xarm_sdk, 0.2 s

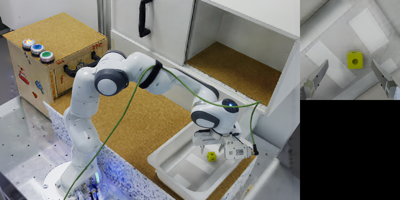R 386 -430 64, 10 11 -99, 77 -64 1, 80. Camera -556 -818 1198, 58 47 -66, 67 -74 6
arm.set_servo_cartesian([385.9, -429.6, 64.2, 179.6, -8.8, 50.1])
arm.set_gripper_position(850)

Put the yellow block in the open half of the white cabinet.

arm.set_servo_cartesian([392.6, -438.7, 65.1, 180.2, -9.8, 52.0])
